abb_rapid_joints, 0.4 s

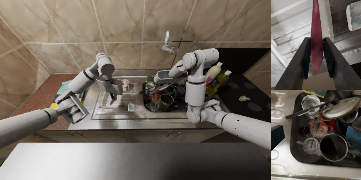R joints -45 101 77 -105 -5 122 8, 524 -187 205, 49 4 -87, 9 -100 0, 94. L joints -141 -104 140 -80 -34 120 -42, 456 158 123, 0 0 -100, -36 -93 0, 17. Torso joints 286. Base. Head 0 49. Camera 61 1 663, 66 0 -75, 0 -100 0
T_ROB_R: MoveAbsJ [-44.9,100.7,77.4,-105.1,-5.1,122.0,8.0], vmax, fine, tool0;
T_ROB_R: g_MoveTo 94.0;
T_ROB_L: MoveAbsJ [-140.5,-104.0,140.0,-79.9,-34.4,119.8,-42.1], vmax, fine, tool0;
T_ROB_L: g_MoveTo 17.5;
Set_torso [286.3];
Set_base [0.0,0.0,0.0];
Set_head [0.0,48.6];

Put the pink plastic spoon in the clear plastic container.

T_ROB_L: MoveAbsJ [-142.6,-102.3,137.9,-74.0,-34.0,116.0,-60.8], vmax, fine, tool0;
T_ROB_L: g_MoveTo 12.2;
Set_base [-0.1,0.1,0.0];
